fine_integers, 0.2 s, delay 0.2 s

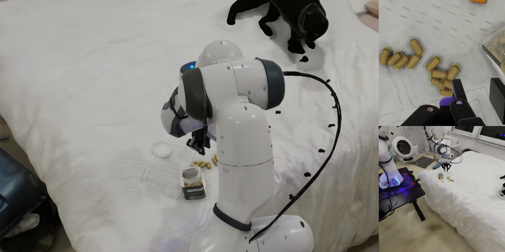R 573 -174 146, 4 -14 -99, -52 84 -14, 27. Camera -607 420 1454, 67 -31 -68, -42 -91 0
57333,-17397,14640,-8565,30130,-2361,2696

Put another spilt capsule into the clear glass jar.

60489,-20793,10189,-12029,29086,-726,2670
